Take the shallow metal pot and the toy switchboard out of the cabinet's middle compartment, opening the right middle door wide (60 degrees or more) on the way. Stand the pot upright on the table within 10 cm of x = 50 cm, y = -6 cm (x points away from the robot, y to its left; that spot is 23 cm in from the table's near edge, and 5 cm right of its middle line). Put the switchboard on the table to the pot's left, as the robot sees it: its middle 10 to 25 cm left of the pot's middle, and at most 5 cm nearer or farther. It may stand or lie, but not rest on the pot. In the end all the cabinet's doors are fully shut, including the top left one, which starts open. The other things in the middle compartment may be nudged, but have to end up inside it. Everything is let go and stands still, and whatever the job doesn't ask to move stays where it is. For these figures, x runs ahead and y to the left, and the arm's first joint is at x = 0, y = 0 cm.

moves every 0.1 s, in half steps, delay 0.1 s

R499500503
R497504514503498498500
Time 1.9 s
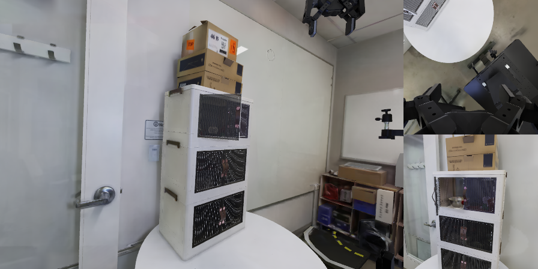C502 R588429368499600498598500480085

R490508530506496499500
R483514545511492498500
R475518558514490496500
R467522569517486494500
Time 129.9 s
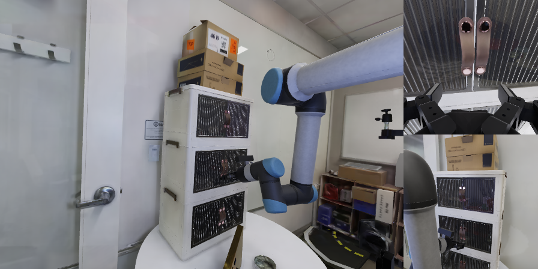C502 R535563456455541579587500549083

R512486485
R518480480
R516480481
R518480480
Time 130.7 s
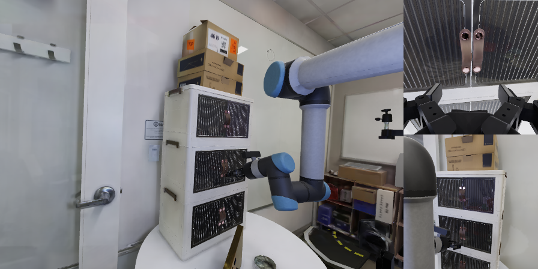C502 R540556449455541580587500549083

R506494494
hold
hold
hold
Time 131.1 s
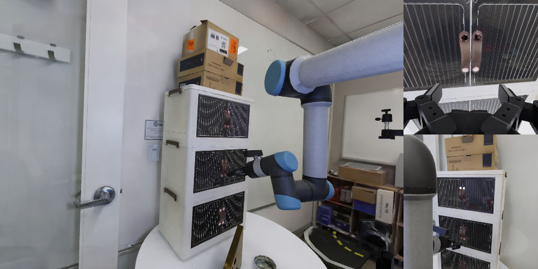C502 R541555448455541580587500549083

hold
hold
hold
hold
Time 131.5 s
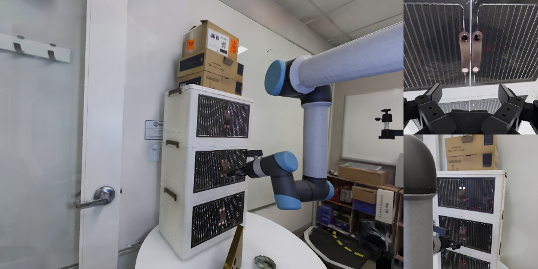C502 R541555448455541580587500549083

hold
hold
hold
hold
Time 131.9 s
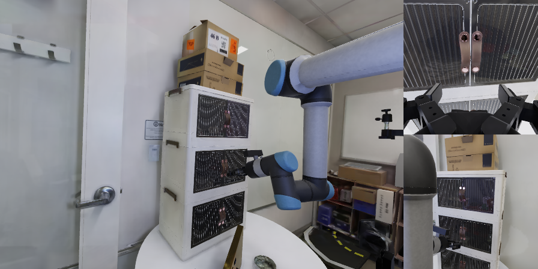C502 R541555448455541580587500549083

hold
hold
hold
hold
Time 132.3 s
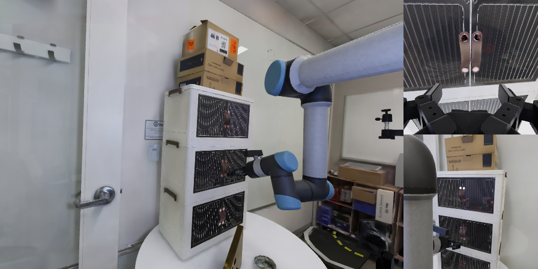C502 R541555448455541580587500549083

done
